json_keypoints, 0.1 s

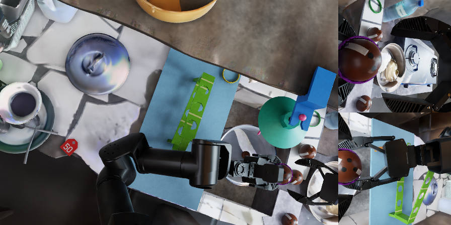R 315 -181 455, 1 75 -67, 100 1 3, 82. L 316 -170 386, 18 -84 -51, -98 -19 -2, 60. Camera 217 299 1380, 16 -7 -98, 33 -94 12
{"right": {"points": [313.8, -270.1, 534.6, 264.4, -181.1, 453.2, 366.3, -180.0, 456.3]}, "left": {"points": [294.2, -69.5, 447.2, 276.7, -177.9, 384.6, 354.9, -162.4, 386.6]}}

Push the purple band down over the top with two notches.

{"right": {"points": [313.0, -275.7, 547.0, 263.2, -186.8, 465.7, 365.1, -185.6, 468.5]}, "left": {"points": [294.4, -69.5, 447.4, 297.1, -173.9, 385.3, 335.0, -166.4, 386.3]}}
